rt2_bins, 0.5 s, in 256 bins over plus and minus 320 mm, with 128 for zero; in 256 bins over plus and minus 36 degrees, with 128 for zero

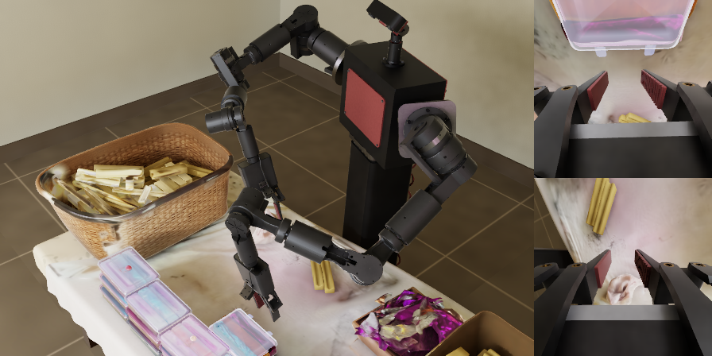R 340 91 139, -21 20 -96, 98 9 -19, 39. L 459 365 73, -24 -9 -97, 36 -93 0, 54. Camera 865 1472 1313, -28 -78 -56, -94 34 0

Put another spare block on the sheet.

0 154 74 164 137 120 198 139 128 128 128 128 128 128 87
